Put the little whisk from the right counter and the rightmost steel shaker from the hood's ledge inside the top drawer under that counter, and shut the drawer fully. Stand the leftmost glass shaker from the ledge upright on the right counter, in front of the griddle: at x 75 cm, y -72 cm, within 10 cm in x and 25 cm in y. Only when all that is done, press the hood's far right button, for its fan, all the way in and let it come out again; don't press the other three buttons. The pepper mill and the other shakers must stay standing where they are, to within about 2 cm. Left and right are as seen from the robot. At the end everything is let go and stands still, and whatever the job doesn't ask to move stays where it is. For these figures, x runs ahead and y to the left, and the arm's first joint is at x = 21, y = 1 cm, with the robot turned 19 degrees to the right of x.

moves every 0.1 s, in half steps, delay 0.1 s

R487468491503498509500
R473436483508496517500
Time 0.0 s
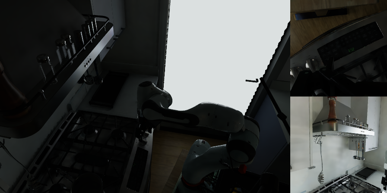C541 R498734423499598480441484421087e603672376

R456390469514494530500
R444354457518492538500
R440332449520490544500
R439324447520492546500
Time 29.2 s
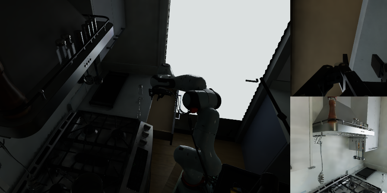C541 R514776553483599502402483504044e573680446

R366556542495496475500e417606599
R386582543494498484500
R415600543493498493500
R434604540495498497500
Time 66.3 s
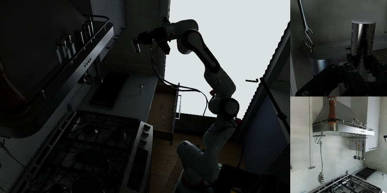C541 R483622496404518478521490403032e606690444

R549678531505512456490
R549676531505512456490
R548676533507512457490
R547674535507512457490
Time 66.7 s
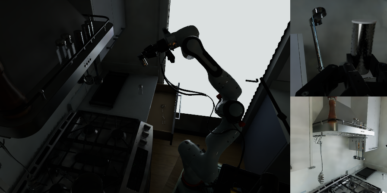C541 R490650503410541482513486402032e613693440

R547674535508510458490
R547674535509510456490
R546674536512508455490e518488464
R544674538512508455490
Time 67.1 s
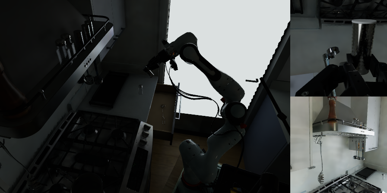C541 R498677510421559486504483402032e617694437

R543674540513508454490
R544676543513510451490
R544674543514510449490
R545674545514508449490
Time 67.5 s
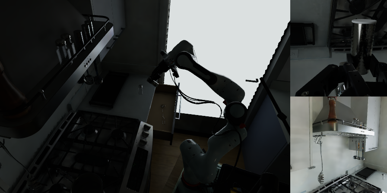C541 R505704517435575490497483401032e619693434

R545672545514508449490
R542672549515506450490
R541670550517506451490
R534670550515504455490
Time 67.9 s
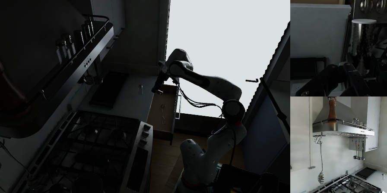C541 R515734525457590493487486402032e615689434

R526670548515504458490
R520672544513502461490
R515674540514502464490
R507670533512502470490
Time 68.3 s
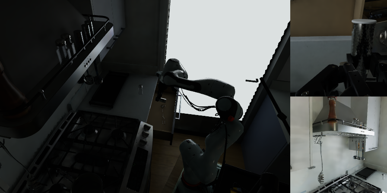C541 R522758530474596495482490402032e610688437

R502666530513502473490
R495660523511500479490
R491658518511500483490
R484658514510498488490
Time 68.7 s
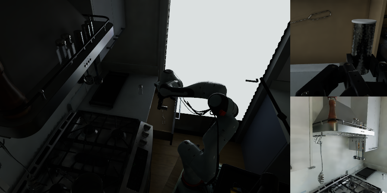C541 R527785535488599497479495402032e605689444

R476660508510498492490
R466662502508496498490
R456668498505496503490
R450668496505494508490
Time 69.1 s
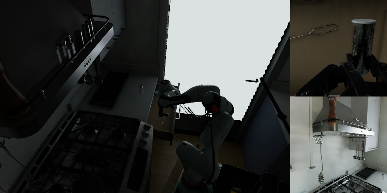C541 R531808537497600500477499403032e601695451

R446666496503494509490
R443638499503496509490
R441612503505496510490
R439580506505496510490
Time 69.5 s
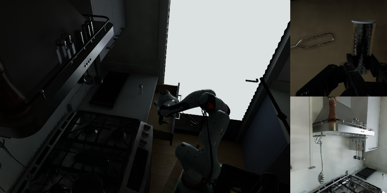C541 R532832536498600499477498403032e600705459

R441556507505496510490
R442544505505496510490
R443540504506496509490
R444530502506494509490
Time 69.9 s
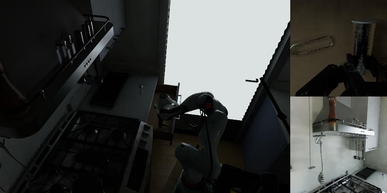C541 R532840536497600499477498403032e600711463

R443522499505494510490
R442514498505494510490
R443510499505494510490
R444508498506494509490
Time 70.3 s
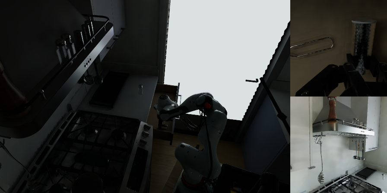C541 R532842537497600499477498403032e599713464

R444508498506494509490
R449508494505496508520
R464504493503498507520
R481500497500500504520
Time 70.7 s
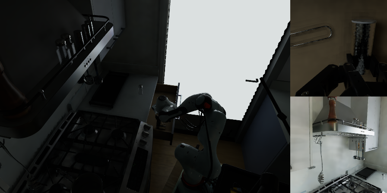C541 R526844536495600501479500402035e598714465

R496496500501500503513
R503494502
R506496502
R506496499
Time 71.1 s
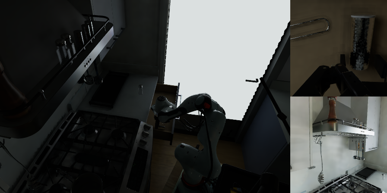C541 R524844536493600502480500402052e598715465

R504498498
R502500497
R500500496
R499502494
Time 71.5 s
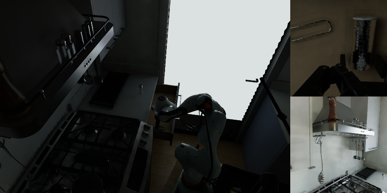C541 R524843537493600502479500402052e599715465

R499502494
R500500496
R500500496
R502500497
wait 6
R502462501
R503428499
R511378502501500506500
R523342501501500510500
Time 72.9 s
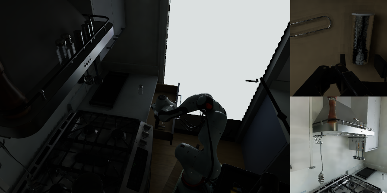C541 R523839537491600502479500402052e601713463

R548322500501500513500
R567320496502498516500
R603350495502498516500
R631380496503498518500
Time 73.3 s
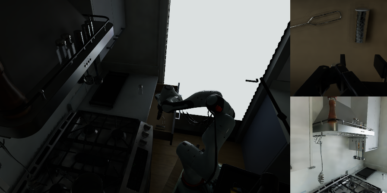C541 R528813541481598505478501402052e610704453

R656430498500498519500e596496402
R667466503500498522500e597524412
R666492505498498525500
R654504509499496528500
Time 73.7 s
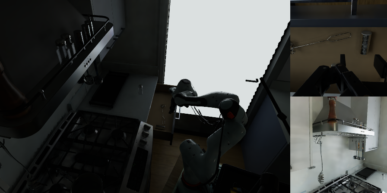C541 R554800543475597509478503403052e623701437

R640524516498496529500
R629538528500496529500
R595570537498496525500
R565602539498496522500
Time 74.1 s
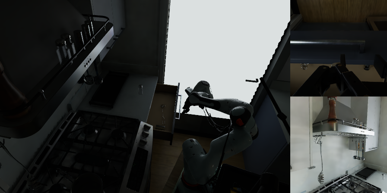C541 R581802545467594510478503403052e634709428

R522626540496496517500
R493636543497496512500
R461610546497496508500
R440582549
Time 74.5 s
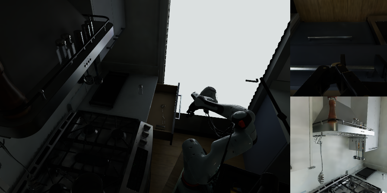C541 R588818547460591509478500402052e638720430

R428548546
R425526542
R421516537
R417514537
